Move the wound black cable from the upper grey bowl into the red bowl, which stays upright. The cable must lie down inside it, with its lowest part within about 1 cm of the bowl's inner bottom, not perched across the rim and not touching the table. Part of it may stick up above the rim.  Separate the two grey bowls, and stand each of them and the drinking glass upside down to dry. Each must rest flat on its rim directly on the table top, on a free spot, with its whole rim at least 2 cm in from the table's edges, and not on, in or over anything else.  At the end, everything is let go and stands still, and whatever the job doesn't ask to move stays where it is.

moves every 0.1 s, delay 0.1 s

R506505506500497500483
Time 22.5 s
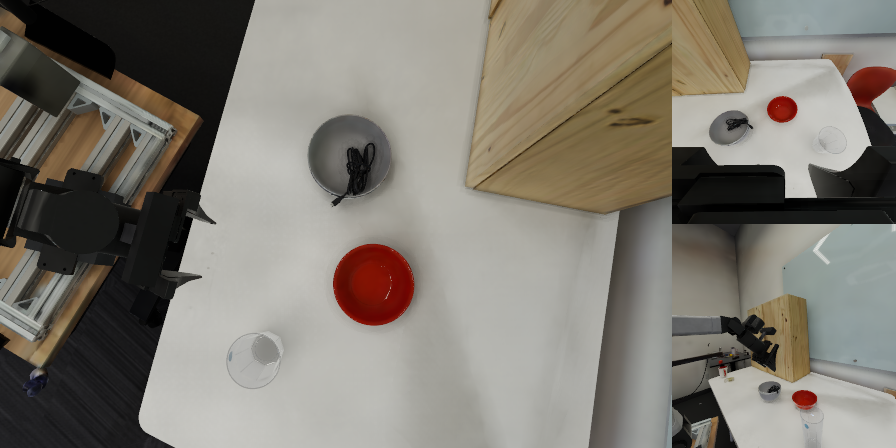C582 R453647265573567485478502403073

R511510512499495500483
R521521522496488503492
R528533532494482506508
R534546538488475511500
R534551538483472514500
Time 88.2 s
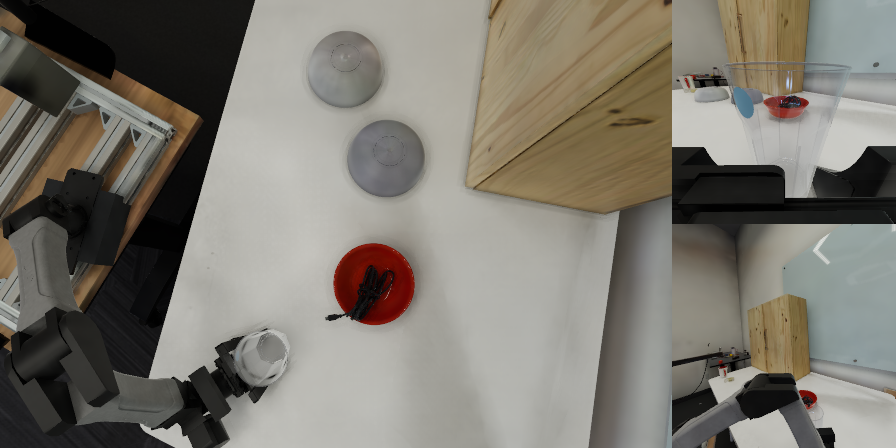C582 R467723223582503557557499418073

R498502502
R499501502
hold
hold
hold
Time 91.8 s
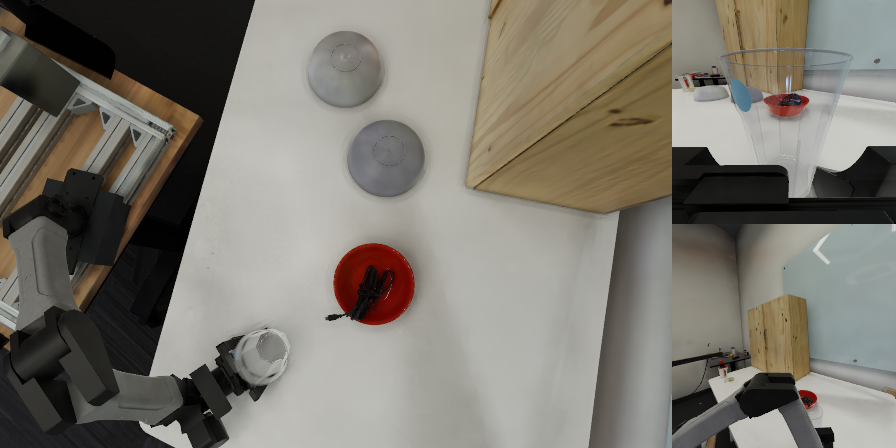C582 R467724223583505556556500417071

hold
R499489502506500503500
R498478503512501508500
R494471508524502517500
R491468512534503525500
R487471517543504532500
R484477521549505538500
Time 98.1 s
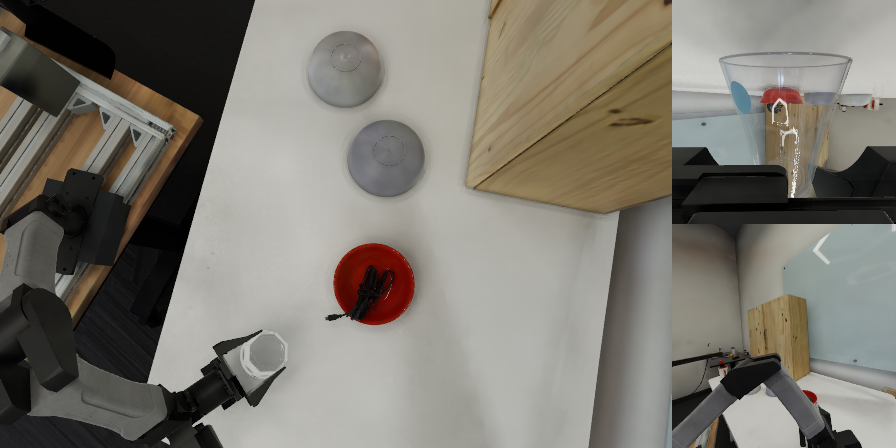C582 R471690224581524553445502583071

R491514494501503501500
R487514492501504501500
R485515491501505501500
R485515491501505502500
R486514491501505502500
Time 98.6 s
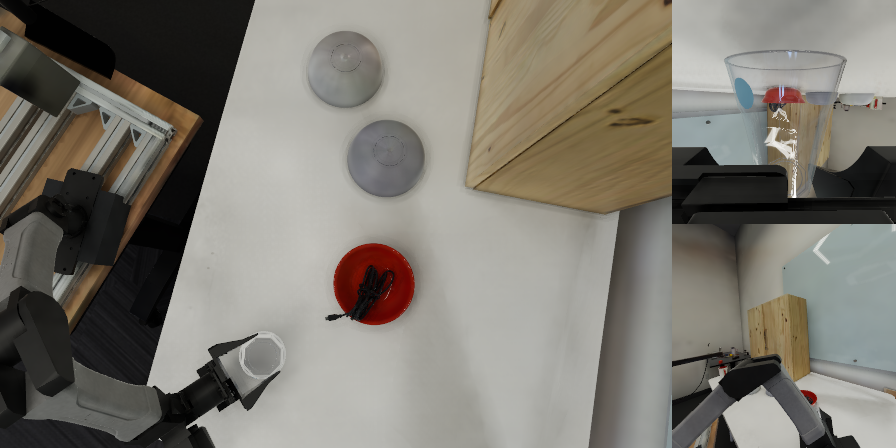C582 R468690222583522551447502585071

R490513494500504503500
R491511495500503503500
R491510495499503503500
R492510496499503503500
R491508496500503503500
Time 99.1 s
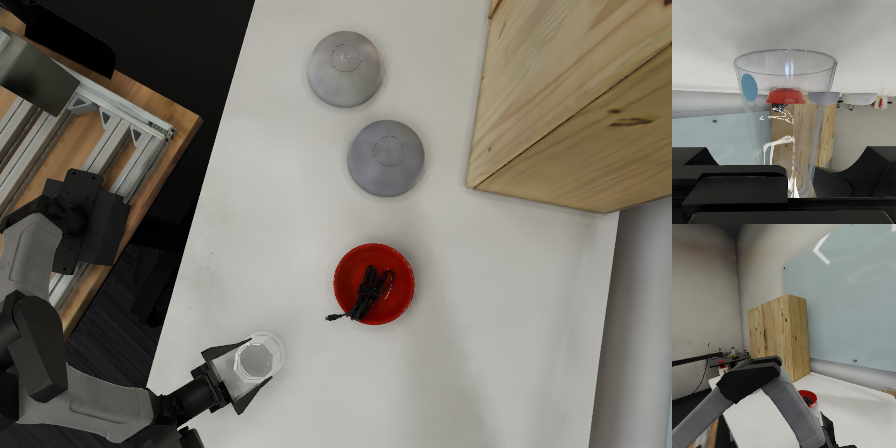C582 R465691220585522548450501587071

R491506496499503503500
R494503497499502503500
R496501499499502502500
R497501499499502502500
R497501499499502502500
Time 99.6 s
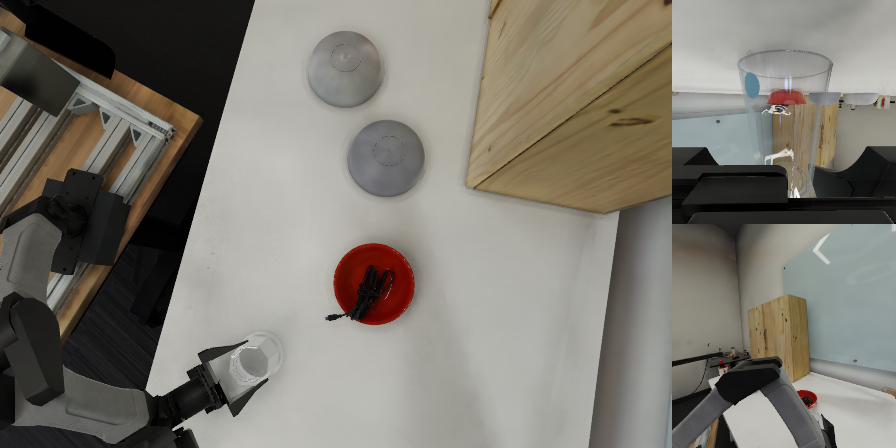C582 R464692219585522547451501587071

R498501498499501502500
R498501497499501503500
R498501497499501503500
R498501497499501503500
R499500498
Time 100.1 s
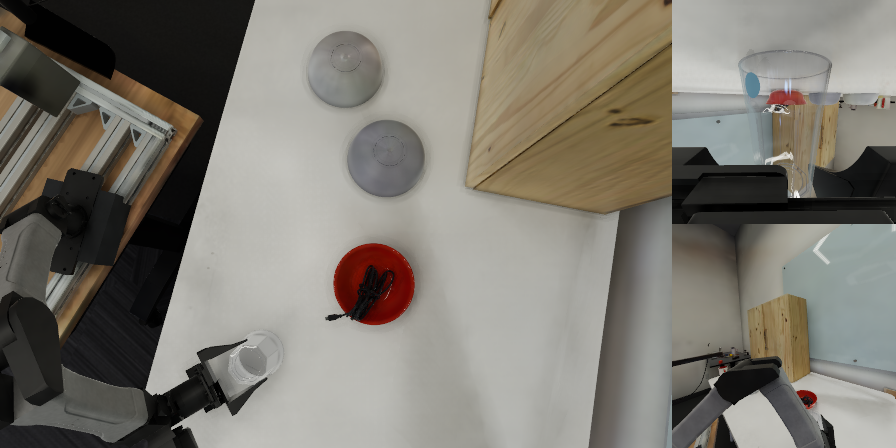C582 R463692220585522547452501588071

hold
hold
hold
hold
hold
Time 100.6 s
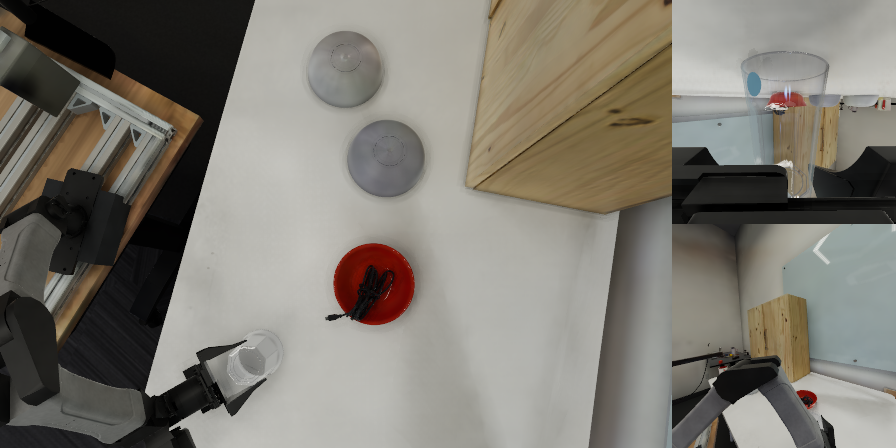C582 R463693219585525546452500588071

hold
R500499499500500499514
hold
hold
hold
hold
